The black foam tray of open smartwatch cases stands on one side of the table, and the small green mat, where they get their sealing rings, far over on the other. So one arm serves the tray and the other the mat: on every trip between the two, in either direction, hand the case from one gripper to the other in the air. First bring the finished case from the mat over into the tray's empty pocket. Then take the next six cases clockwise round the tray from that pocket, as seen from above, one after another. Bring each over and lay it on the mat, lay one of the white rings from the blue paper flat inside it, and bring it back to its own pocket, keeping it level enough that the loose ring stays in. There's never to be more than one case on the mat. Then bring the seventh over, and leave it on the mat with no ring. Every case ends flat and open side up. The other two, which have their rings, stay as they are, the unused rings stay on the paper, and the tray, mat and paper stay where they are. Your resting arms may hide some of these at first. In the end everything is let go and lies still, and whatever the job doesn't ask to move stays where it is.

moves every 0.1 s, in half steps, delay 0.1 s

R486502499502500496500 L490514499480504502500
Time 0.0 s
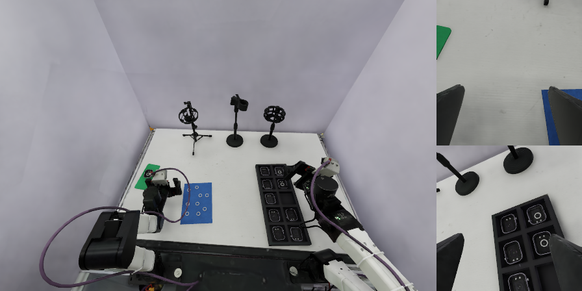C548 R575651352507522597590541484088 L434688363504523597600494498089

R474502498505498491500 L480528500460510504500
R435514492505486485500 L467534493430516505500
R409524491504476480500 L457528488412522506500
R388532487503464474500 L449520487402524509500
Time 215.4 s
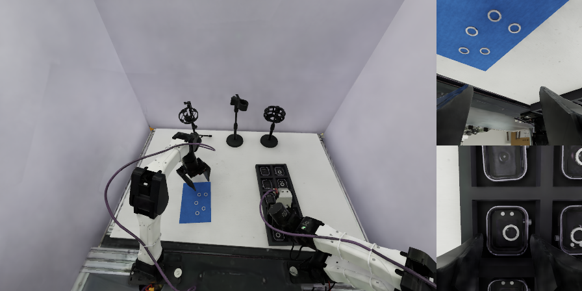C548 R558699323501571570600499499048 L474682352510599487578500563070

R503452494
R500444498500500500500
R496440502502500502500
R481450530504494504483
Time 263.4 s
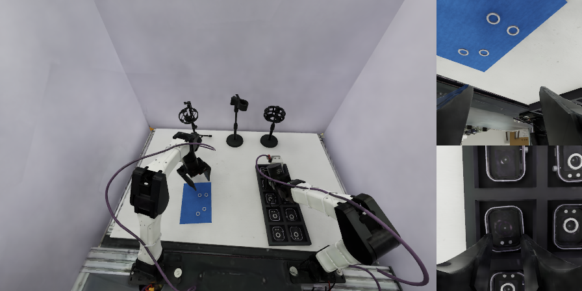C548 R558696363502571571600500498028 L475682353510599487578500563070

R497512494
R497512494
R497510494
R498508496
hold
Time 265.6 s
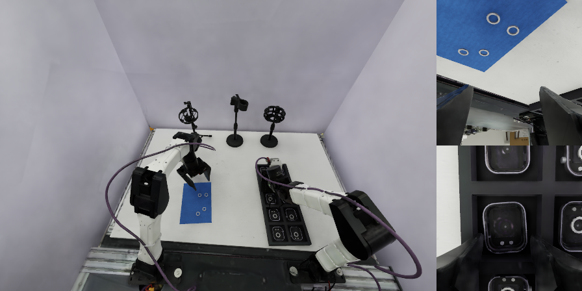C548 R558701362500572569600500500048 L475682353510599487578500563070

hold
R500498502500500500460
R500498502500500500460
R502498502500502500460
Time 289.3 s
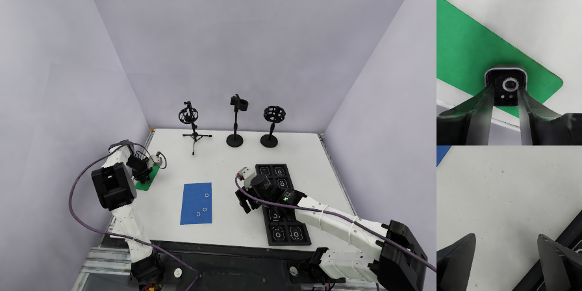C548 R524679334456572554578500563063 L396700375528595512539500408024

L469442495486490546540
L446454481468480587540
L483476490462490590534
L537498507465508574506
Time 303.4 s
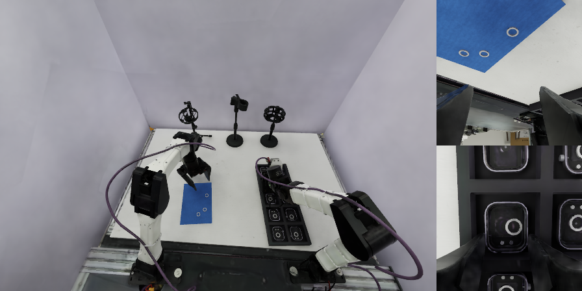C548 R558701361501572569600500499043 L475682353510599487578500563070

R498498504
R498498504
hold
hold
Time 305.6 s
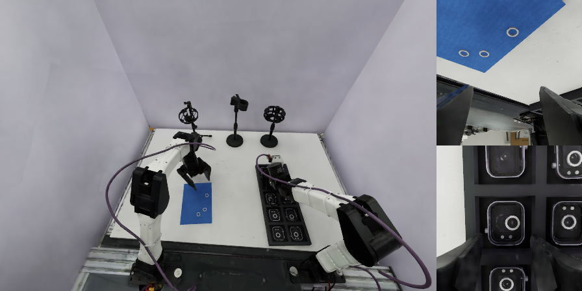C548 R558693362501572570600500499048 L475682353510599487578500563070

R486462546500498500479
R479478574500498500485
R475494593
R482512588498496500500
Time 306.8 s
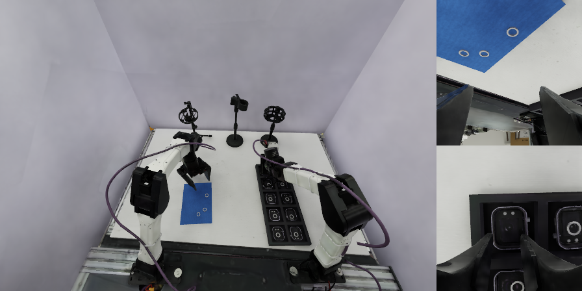C548 R558695383503570571600500497028 L475682353510599487578500563070

R503520494494496501500
R501516494496496500500
R501516494496496502500
R499514494496496502500
R500512496496496502500
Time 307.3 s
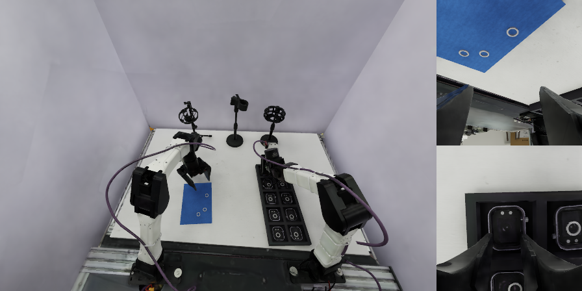C548 R558696382503571571600499497028 L475682353510599487578500563070

R500512496496496502500
R498512496496496502500
R500510496
R498508496
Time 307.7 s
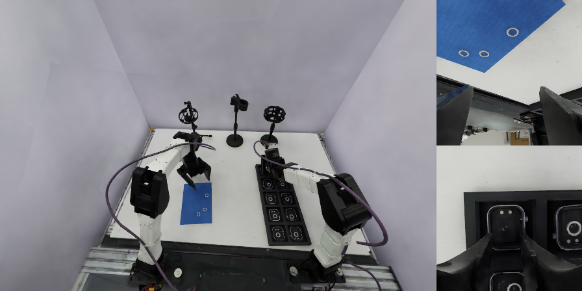C548 R558697382502571570600500498028 L475682353510599487578500563070

R498504498
hold
hold
hold
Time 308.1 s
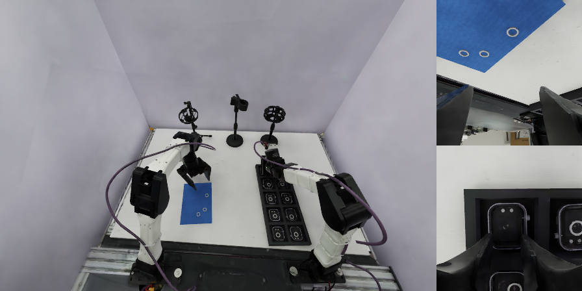C548 R558697382501572569600500499028 L475682353510599487578500563070

hold
R502502502500500500526
R502506502502500500526
R502506502502500500519
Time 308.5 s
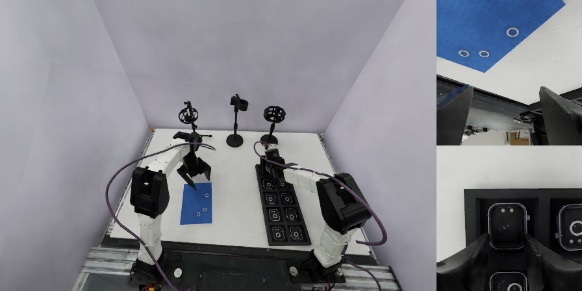C548 R558698382501572570600500499052 L475682353510599487578500563070

R502506502
R500506502
R500510502
R500510502
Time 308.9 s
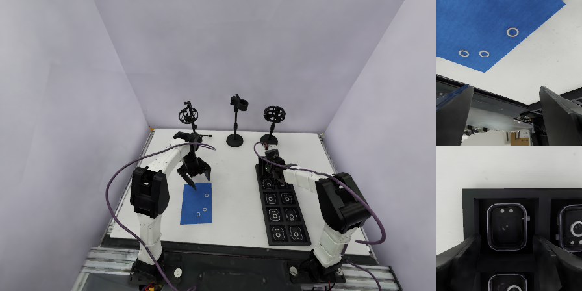C548 R558699382501572570600500499053 L475682353510599487578500563070

R500510500
R500508502500500500494
R500504500500500500494
R502504500500500500495
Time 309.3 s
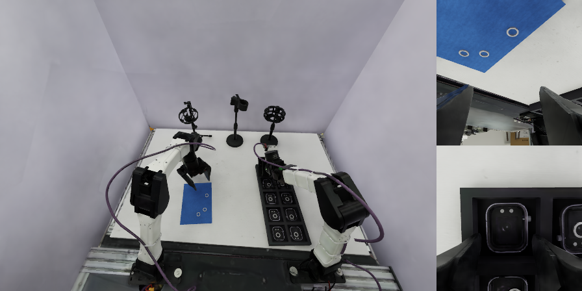C548 R558700382501572570600500499048 L475682353510599487578500563070

hold
hold
hold
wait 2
R500500500500500500460
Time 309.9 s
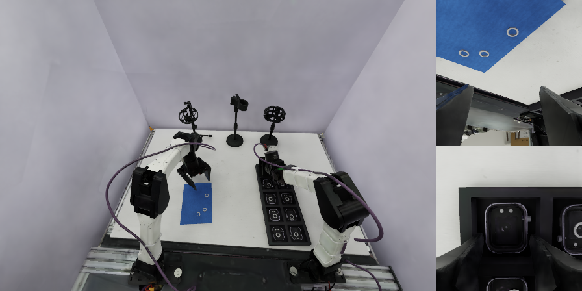C548 R558701382501572570600500499047 L475682353510599487578500563070

R500500500500500500460
R500500500500500500460
R500500500500500500460
R500498500500500500460
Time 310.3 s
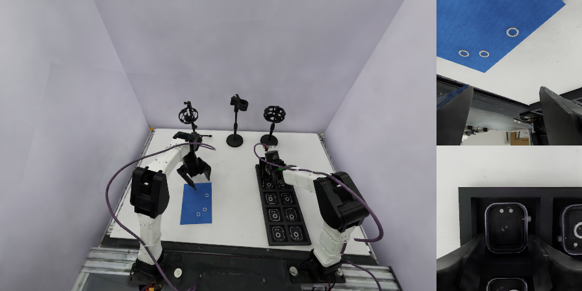C548 R558701382500572570600500499043 L475682353510599487578500563070

R498474502
R498450504
R498436502
R500422500
R493402495502496500490
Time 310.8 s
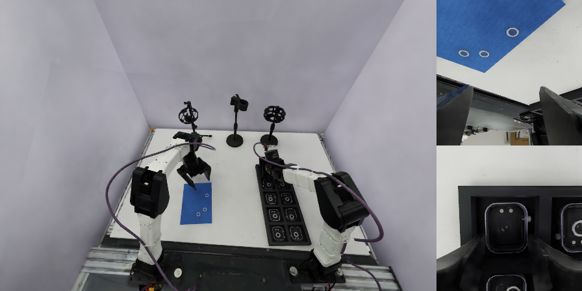C548 R558699381501574567600499499043 L475682353510599487578500563070

R485388491504492500490
R445396469508480501490
R406416445510470503490
R369450408506454503490 L518500496498496500500
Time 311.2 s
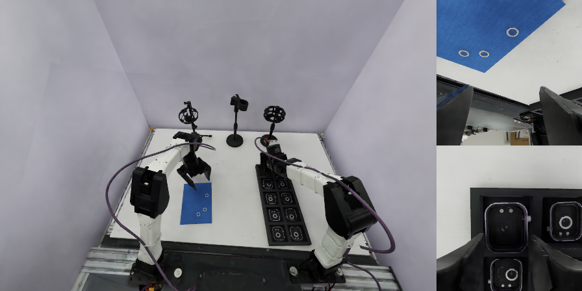C548 R555687380498572570600499504043 L475682353510599487578500563070

R348478382502444502490 L535500493498490500500
R353496371498440500490 L563500490498490500500
R359494375500442500490 L587500486498492502500
R364482384502444502490 L597502485498498500500
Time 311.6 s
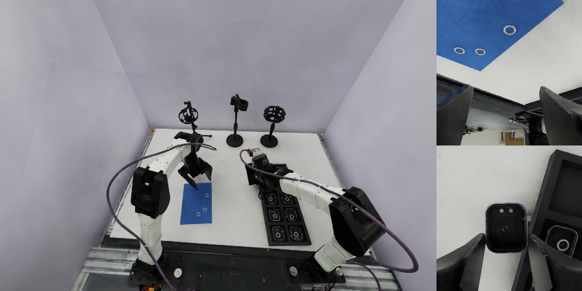C548 R533689360479574564594499533043 L480682353510599488576501565070

R365474388504448504490 L593502483498500500500
R372470402505454506490 L571502487
R381472409505460506490 L557500489498500500500
R396472444505472506490 L543508492500500498500
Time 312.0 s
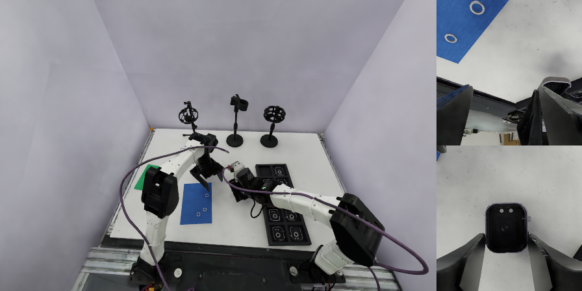C548 R513689344463574556583499556043 L492683352510599490577499564070

R405472477505480506490 L537518490502502496500
R425472513505490506490 L529526487
R444478527504496504490 L524532482498500498500
R465480517 L520528476
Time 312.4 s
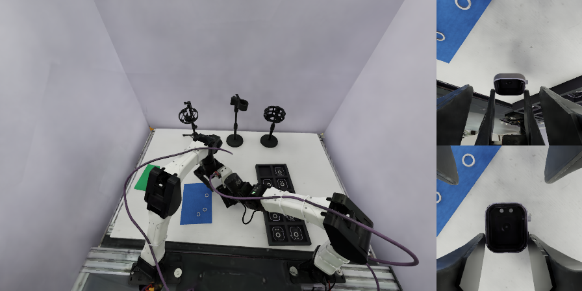C548 R502688343458573554578499562043 L494685351509599489577500564070

R477478508 L520518476498500498500
R484478502 L516512476496502498500
R486478501 L514506477
R486478501 L512500481
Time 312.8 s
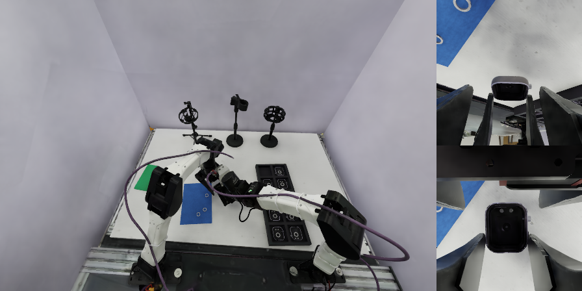C548 R501688344458573554578499562043 L495688350508599488577501564070

R486480501 L512500481
R492488497 L512496483
R495498494 L515494485
R501502494 L515494485
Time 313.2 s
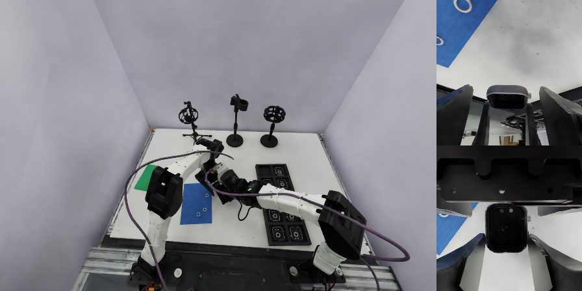C548 R499685344456572554577500563043 L495689349508599487577502564070

L513492487
L509488493
L504488498
L500488500
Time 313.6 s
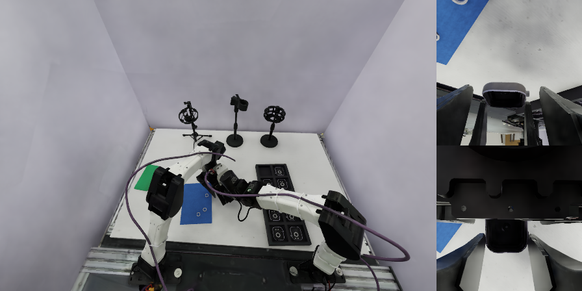C548 R499685343456572554577500563043 L497689347509599486578502563070

L498494500
hold
L498504502
L498504500
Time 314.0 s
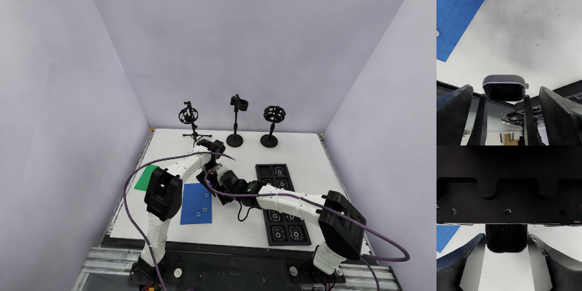C548 R499685344457572554578499563043 L497688347510599487578500563070

L498504500
L498504500
L498504500
L498504500
L498504500
hold
L500504500
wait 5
L500504500500500502460
L500504500500500502460
L498504502500500502460
L498504502500500502460
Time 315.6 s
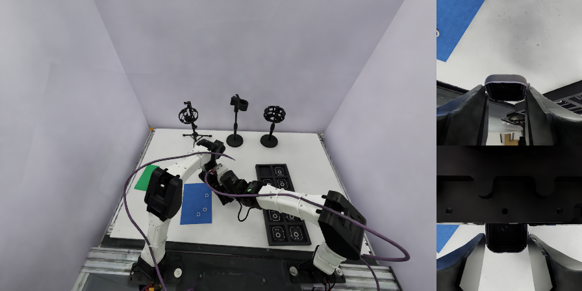C548 R500686344457572554578499563043 L497688347510599487578500563044

L500504502500500502460
L500502502500500502460
R498498500498500502521
R498498500498500502521
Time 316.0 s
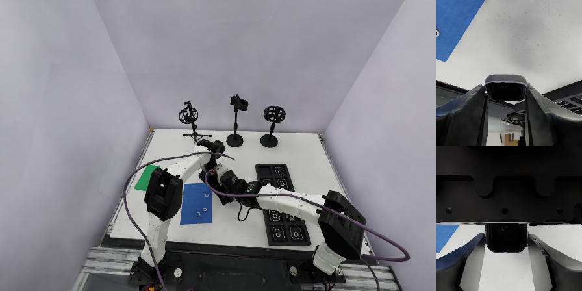C548 R500686344457572554578499563043 L497688347510599487578500563044

R498496500500500502520
R498496500
R516488482498500500500 L483494516500512500490
R533482463496500498500 L464492526500524500490
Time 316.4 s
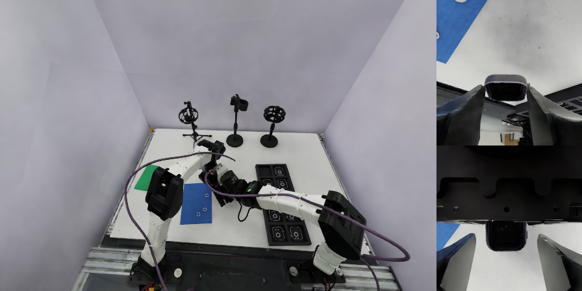C548 R500685343457572554578499563063 L497689347509599487578501563044

R565476448496496496500 L421494536498552498490
R589476441496492496500 L377498536496574500490
R604488448494492497500 L335500536494592503490
R607500462493494495500 L316498532494602505490
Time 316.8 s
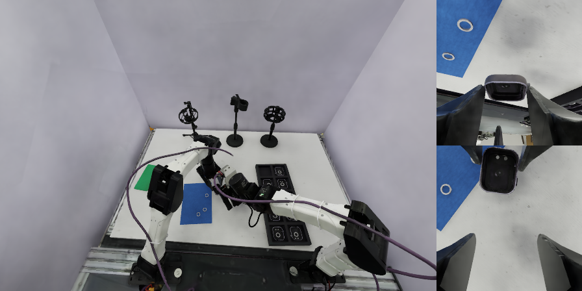C548 R510679335453570554576500565063 L486689356508599487590499543044

R595508485493500495500 L320498525494610503490
R578514493495504494500 L327498523494616503490
R546516494495502492500 L338498526494618501490
R525520492493498493500 L344500529494618501490
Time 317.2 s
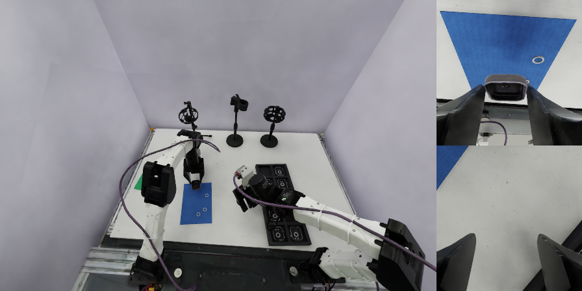C548 R522677335455569557578501562063 L461690362500599485600500497044

R511520493493498493500 L346500533496616500490
R510520495493498493500 L347500535496616502490
R512520495493498493500 L345498537496616502490
R510520495493498493500 L345500543498616502490
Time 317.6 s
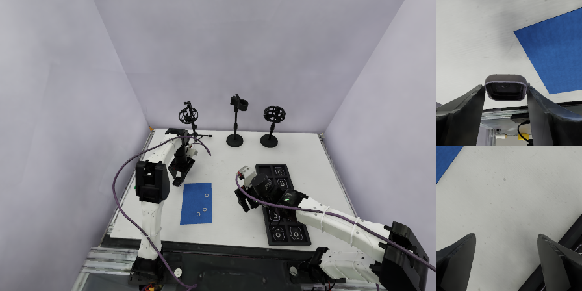C548 R523677334454569556578500563063 L440691367492599487587500450044

R510520497493498493500 L341502543498616502490
R506516497495500494500 L337504542498614502490
R504514498 L337500544500604504490
R502510500 L340492549506594503490
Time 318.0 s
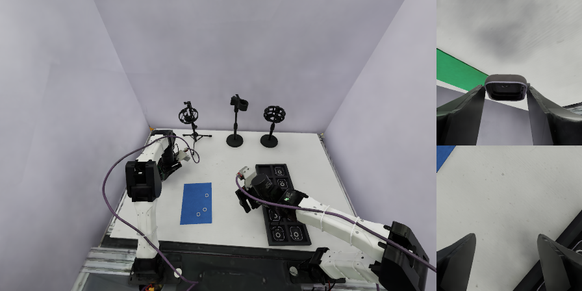C548 R524678334456571555578500563063 L417694373487599490554498416043

R500506500 L366500547512562503490
L391516539512532503490
L435532518508516501490
L470546503500510500490
